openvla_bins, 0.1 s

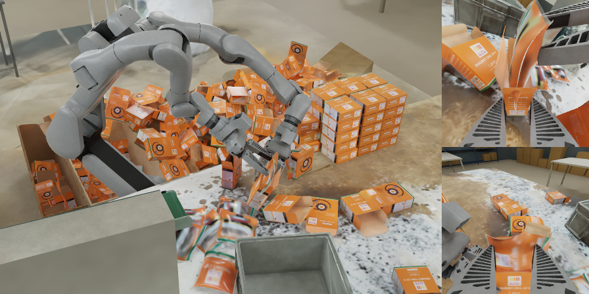R 163 62 1842, 77 60 22, -21 55 -81, 78. L 157 128 1949, -44 88 -20, -88 -46 -8, 51. Camera 1270, 0 -83 -56

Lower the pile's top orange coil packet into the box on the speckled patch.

128 129 129 130 126 130 150 128 128 128 128 128 128 102
